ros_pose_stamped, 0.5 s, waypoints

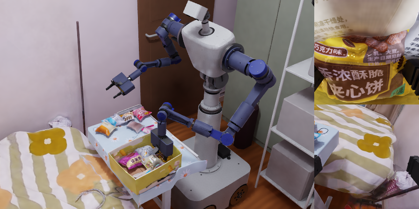R 444 -437 125, 93 -1 -37, 11 -96 28, 82. L 474 204 51, 0 -1 -100, 4 -100 1, 64. Camera 1245 1294 1315, -46 -68 -56, -83 56 0
right_pose: {position: {x: 0.4438, y: -0.4372, z: 0.1251}, orientation: {x: 0.820, y: 0.122, z: 0.553, w: 0.086}}
right_gripper: {position: 0.0820}
left_pose: {position: {x: 0.4735, y: 0.2035, z: 0.0506}, orientation: {x: 1.000, y: 0.019, z: -0.001, w: 0.003}}
left_gripper: {position: 0.0642}

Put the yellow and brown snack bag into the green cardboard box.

right_pose: {position: {x: 0.4439, y: -0.4371, z: 0.1252}, orientation: {x: 0.820, y: 0.122, z: 0.553, w: 0.086}}
left_pose: {position: {x: 0.4736, y: 0.2039, z: 0.0720}, orientation: {x: 1.000, y: 0.017, z: 0.000, w: 0.002}}
left_gripper: {position: 0.0818}
